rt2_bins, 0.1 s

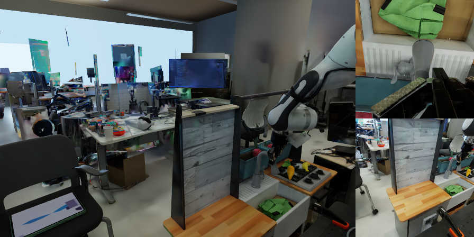R 615 -274 185, 16 -2 -99, -15 99 -5, 0. Camera 115 603 636, 81 -53 -25, -54 -84 0

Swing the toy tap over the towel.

0 128 127 128 128 128 128 255
